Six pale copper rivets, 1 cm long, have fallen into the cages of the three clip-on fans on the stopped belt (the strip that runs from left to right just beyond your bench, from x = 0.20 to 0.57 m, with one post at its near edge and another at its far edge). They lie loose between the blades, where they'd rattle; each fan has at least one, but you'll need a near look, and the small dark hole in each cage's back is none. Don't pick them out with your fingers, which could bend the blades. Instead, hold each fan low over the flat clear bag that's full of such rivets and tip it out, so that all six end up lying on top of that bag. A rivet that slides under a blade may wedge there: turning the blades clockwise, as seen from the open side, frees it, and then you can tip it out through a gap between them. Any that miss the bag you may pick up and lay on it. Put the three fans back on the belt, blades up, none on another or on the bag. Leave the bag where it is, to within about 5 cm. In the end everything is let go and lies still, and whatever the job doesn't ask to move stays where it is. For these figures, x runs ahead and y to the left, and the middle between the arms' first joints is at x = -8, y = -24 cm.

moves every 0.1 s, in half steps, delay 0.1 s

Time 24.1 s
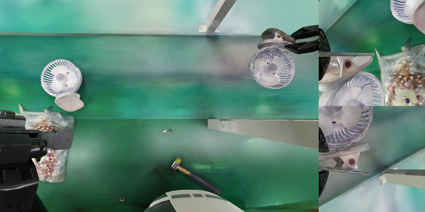C585 R614650314448584516538506592028e631596219 L387638248434571522478510403005e434625155

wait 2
L499498487501500499495e500494483
L496490455507496493495e504482446
L494472421513494488495e508462407
L494452395513492488495e513442383
L497436395513492493495e513428380
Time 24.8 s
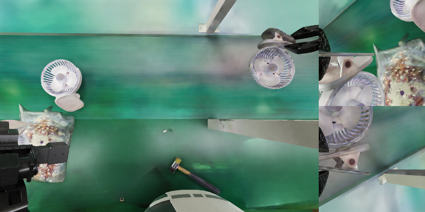C585 R614650314448584516538506592028e631596219 L388633235440575527481519404005e435620143

L504438414509496497495e516426397
L504456444e510446435
L498478474e505476473
L499494493
hold
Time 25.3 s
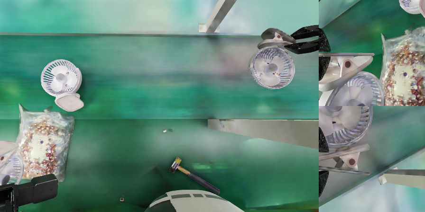C585 R614650314448584516538506592028e631596219 L388624224440575528483522404005e437609127

hold
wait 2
L507504507504500496495e503502500
L526518528512504483495e504506502
L554536557522508465495e505510506
L577546579532506450495e507514510
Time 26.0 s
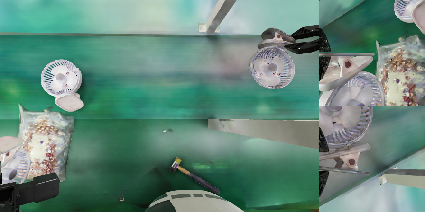C585 R614650314448584516538506592028e631596219 L394627230451579537483533407005e438610128

L598546595540504435495e511518512
L610540602545500422495e512522516
L608532602545490416495e516524517
L598528597541480412496e518524519
L588534590535474409496e518524519
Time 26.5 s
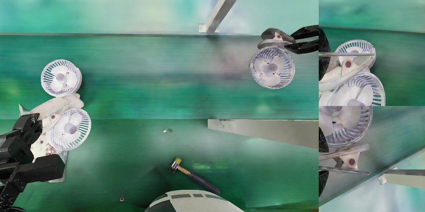C585 R614650314448584516538506592028e631596219 L420635256502573569525566429005e441615131

L576546577525466410495e521524519
L565568560511462413495e521524519
L564586544499462421495e521522519
L566604526488462429495e519520518
L575610509480468439495e519518518
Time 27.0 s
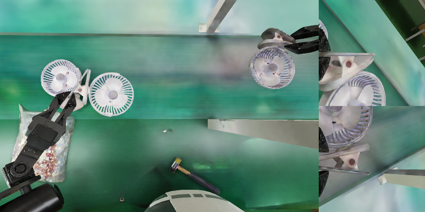C585 R614650314448584516538506592028e631596219 L435653270522555581585530457005e445620135

L578606495477476450495e517516515
L574590488477482461495e514512512
L561570486480488473495e510510510
L541540491488496484495e507506507
L520514498496500493495e504504504
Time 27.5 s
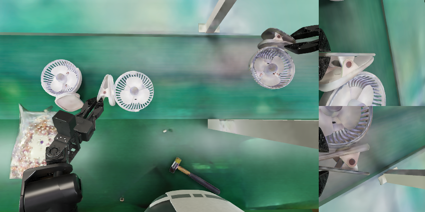C585 R614650314448584516538506592028e631596219 L450673267527562574595496468005e448622138

L507502502
L504500502
L504500502
L504498502
L504498502
L504498502
R467518501500494500490e489508505
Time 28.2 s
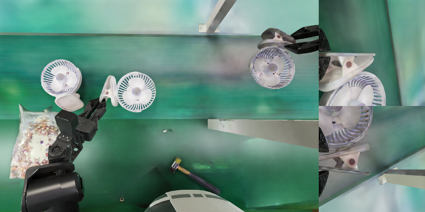C585 R614650314448584516538506592028e629598220 L451673267528561574595495468005e449623138

R383558498497478500490e461530520
R271602482494456500490e421554536
R193618458494440500490e391564542
R299568465497462500490e430540525
R307548454501462501490e430532519
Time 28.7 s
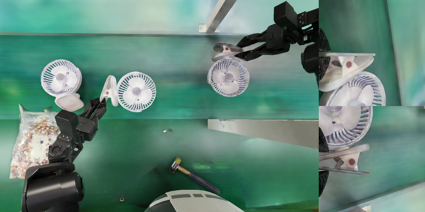C585 R566669308445584497507509599028e615606226 L451673267528561574595494468005e449623138

R298546444506460500490e422532516
R295534432503460506490e423530515
R416514467501484501490e469512505
R489506494
hold
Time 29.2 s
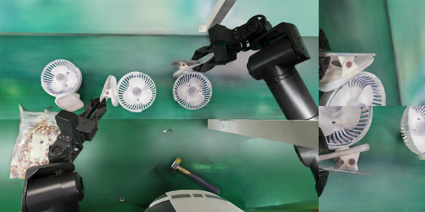C585 R537675300447584489488506599028e603611228 L451673267528561574595494468005e449623138

hold
hold
hold
hold
R500508500 L500512500
R500514500 L500524500
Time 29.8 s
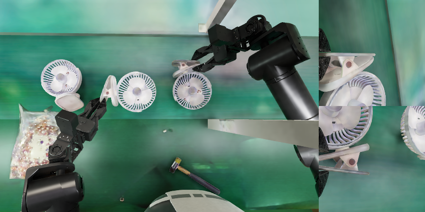C585 R537675300447584489488505599028e603611228 L451673267529561574595494468005e448623138

R499518499 L497536497e475490496
R496518496 L496536498e465488495
R497516497499498501490 L495536494
R497516497 L496536496
R497514500 L497532497
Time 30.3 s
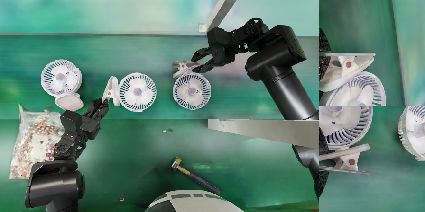C585 R537680300447584488487506599028e602611228 L452681267529561574595494468005e444621138

R496512501 L496526498e470490501
R497512500 L496520498e465486500
R497508500 L495516494
R496506498 L497514494
R496506498500500500515 L497506500500498503523
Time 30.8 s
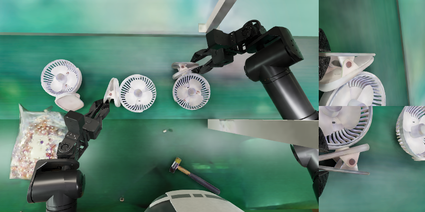C585 R537682300447584488487506599028e602612229 L451685267529561574595494468005e441620138

R497506500500500500515 L496506498499498501523e486494500
R497504500500500500513 L497506497499500501520e486494500
R499504499499500499506 L495508494497500503509
L495508494
L497504497
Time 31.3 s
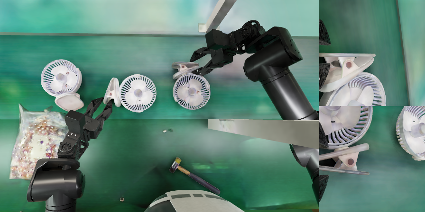C585 R537682300447584488487506599041e601612229 L451685267528561574595494469028e440620138

hold
hold
R500466500500500500509 L495470489500500500506
R501432499500500500509 L491438476500500500506
R504438504503500503509 L491442481501502501506
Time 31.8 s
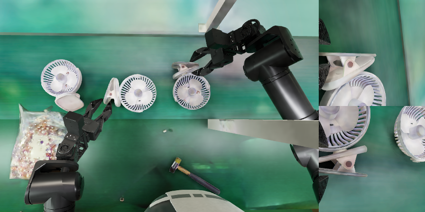C585 R536676299447584487487507599047e603611228 L451680265528562574595494469032e439618137

R507464504501500501505 L495466491e482480487
R527472496500504500500 L492468491500502500505e476480489
R541460494501506499500 L488458490
R572446489500512500500 L460436499501518501500
R590436484501514501500 L440418507501532501500
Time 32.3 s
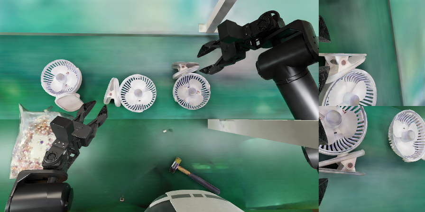C585 R544665298446584489491507599051e611608226 L449669262534561571592492463037e432612135

R597438486503514500500e586468463 L413418516503534506500
R585442485500512500500e577462468 L419428516501532504500
R582446485500512497500 L422430516501530504500
R581442487501512499500 L426430518503530503500
R548466490500506500500 L452458513503516503500
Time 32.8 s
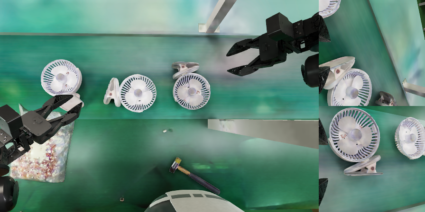C585 R566650295445584496502506600051e626603219 L432650265554561558577494436037e415604142

R517490498 L477486508
hold
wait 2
L501500501499502499500e497500506
L501504507499504496500e493500515
L501510513499508493500e488502525
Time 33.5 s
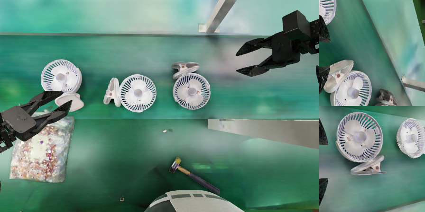C585 R568649294445584497503506600051e630601217 L429649266555561558575494434037e410602147

L502516514497514489500e485504534
L500520517499516487500e482504545
L492522518499518487500e479502550
L487524515496520487500e477500557
L477524514495520489500e476496562
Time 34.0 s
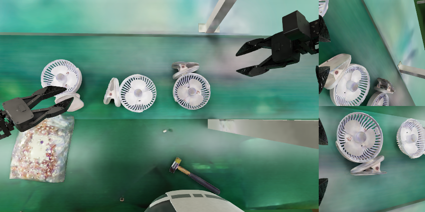C585 R568649294445584497503506600051e630601217 L429653269570554547563485424037e406602157

L467524506496520490500e477490560
L456522500496518493500e479486559
L445520494494516497500e479482556
L438514490496516501500e480478555
L433508484494514503500e482476550
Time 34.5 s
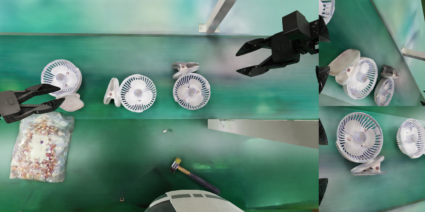C585 R568649294445584497503506600051e630601217 L418657268579552532548480415037e400599171

L431504480494512505500e483476543
L435500481496510507500e486476538
L444498481496506504500e489480529
L455498485496504504500e492484521
L471498489e495490513
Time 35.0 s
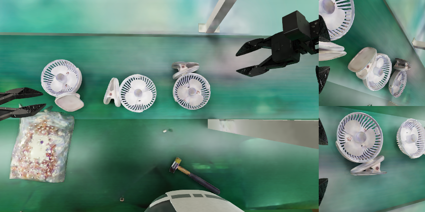C585 R568649294445584497503506600051e630601217 L404657263580556523542478412037e397594179

L487498495e497494506
hold
hold
hold
hold
L506510503500500500517
